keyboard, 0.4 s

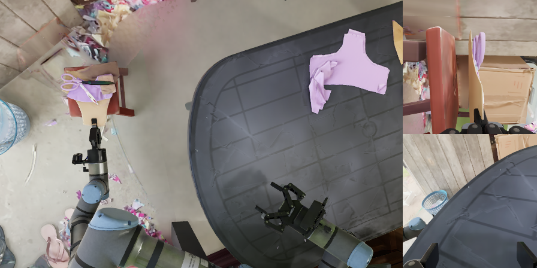R 395 875 -255, -69 56 46, 67 25 70, 88. L -144 1347 -40, -5 4 100, -8 -100 4, 2. Camera 956, 22 97 -7, 97 -22 0

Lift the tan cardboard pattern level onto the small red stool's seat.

L> d2 f8 x2
